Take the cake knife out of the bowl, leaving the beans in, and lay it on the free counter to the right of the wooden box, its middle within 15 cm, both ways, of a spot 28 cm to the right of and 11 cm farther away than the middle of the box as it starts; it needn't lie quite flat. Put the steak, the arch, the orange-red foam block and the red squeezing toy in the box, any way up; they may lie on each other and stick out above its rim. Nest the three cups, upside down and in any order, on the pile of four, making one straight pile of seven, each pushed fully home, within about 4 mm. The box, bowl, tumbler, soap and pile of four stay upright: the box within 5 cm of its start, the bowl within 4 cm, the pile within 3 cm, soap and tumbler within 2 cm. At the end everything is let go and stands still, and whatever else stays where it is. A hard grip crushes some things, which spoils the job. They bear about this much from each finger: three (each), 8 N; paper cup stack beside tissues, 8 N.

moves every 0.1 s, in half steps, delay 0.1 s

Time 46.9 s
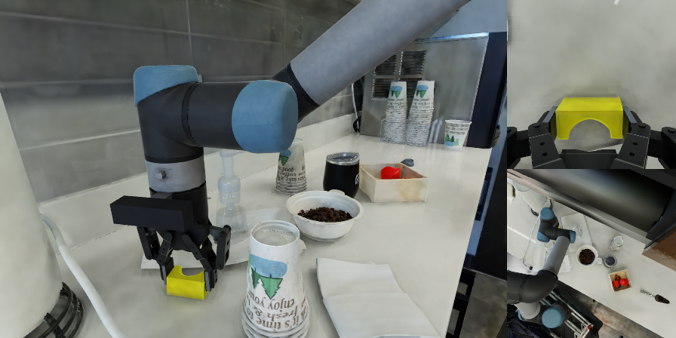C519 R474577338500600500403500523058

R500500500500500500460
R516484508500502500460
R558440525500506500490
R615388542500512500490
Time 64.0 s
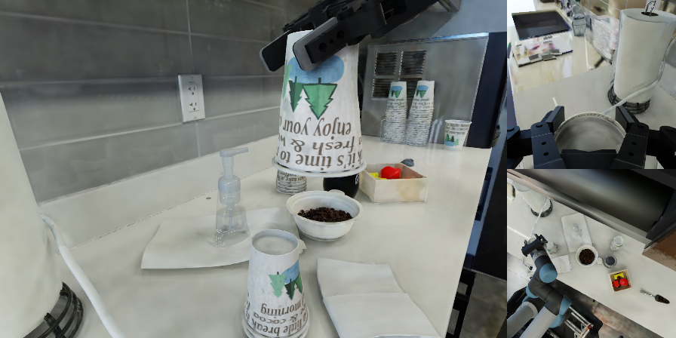C519 R504498318419550470465500594052

R449510768500554496500
R465522814502562497500
R485518715501542498500
R507528729500542500500
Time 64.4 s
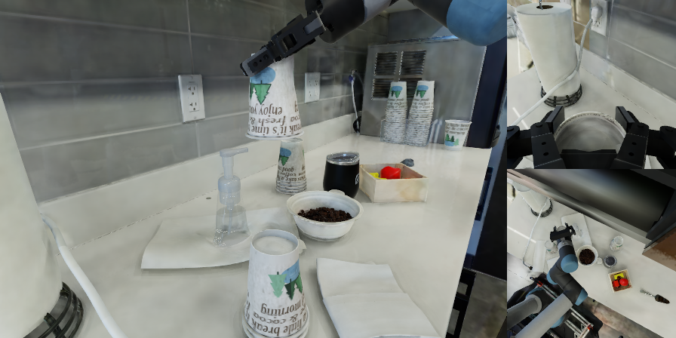C519 R497501367415552499498499600052

R527538756500548500500
R527538730498544499500
R547544714499542502500
R565548711501542503500
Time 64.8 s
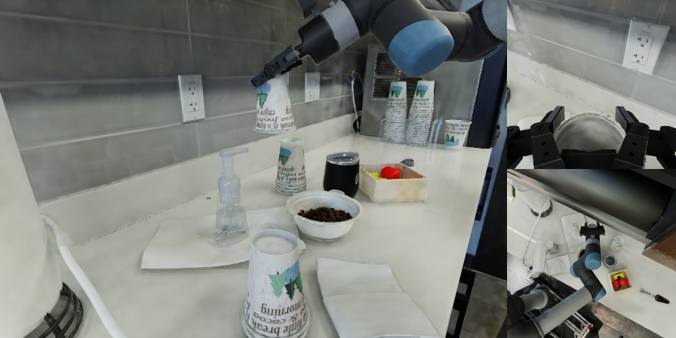C519 R501506402417552519521499598052

R558546688499538502500
R560542652499532502500
R558538622499526502500
R561538624501526503500
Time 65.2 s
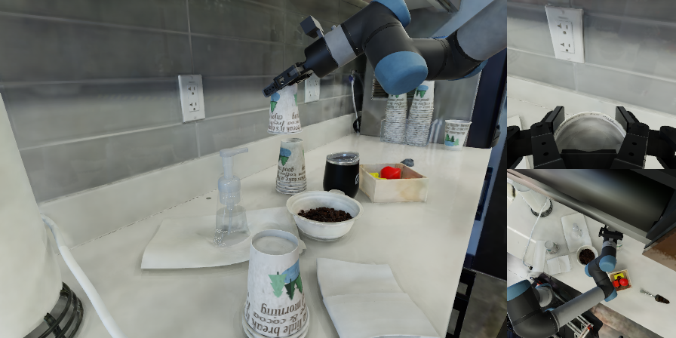C519 R513514436423551538544500590052

R530520554499512502500
R508508514
R501504503
hold
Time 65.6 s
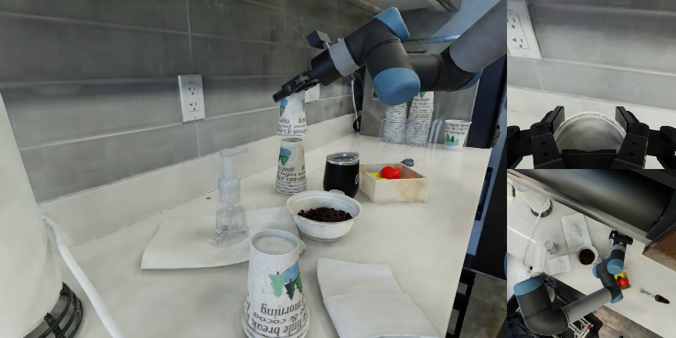C519 R517516443424550542548500587052

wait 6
R501518503
R497564508
R498620511
R497656505
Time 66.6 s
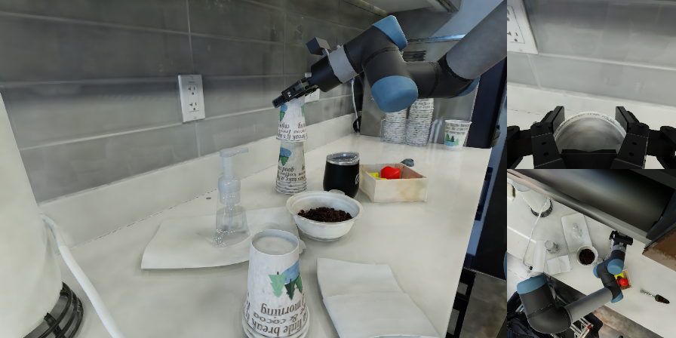C519 R517526444424550542549500587052

R500650496
R499608490
R501554491
R499516494
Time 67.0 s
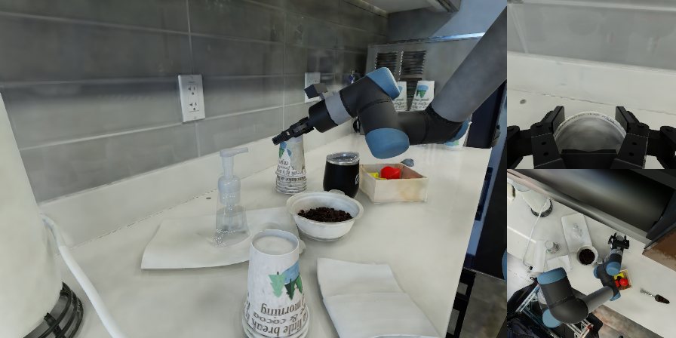C519 R517546444424550542549500587052

R499504497
R499504497
R499504497
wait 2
R499502497500500500524
R499500497500500500524
